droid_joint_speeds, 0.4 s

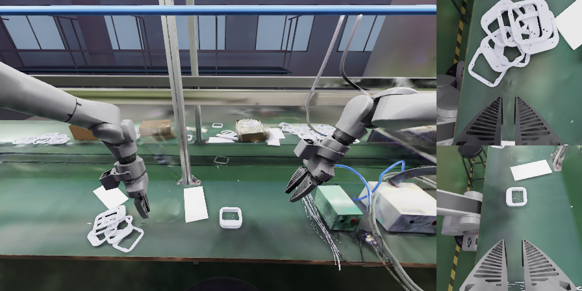R joints 45 -71 -129 -103 37 -17 62, 336 -238 161, 0 41 -91, 100 0 0, 32. L joints -48 44 150 -95 124 -31 43, 341 299 61, -5 -7 -100, 98 21 -6, 24. Base. Camera -117 24 627, 86 0 -51, 0 -100 0

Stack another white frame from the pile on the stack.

[0.00, 0.00, 0.00, 0.00, 0.00, 0.00, 0.00, 0.73, -0.10, 0.24, 0.21, 0.13, 0.18, 0.21, 0.17, 0.79, 0.000, 0.000, 0.000]
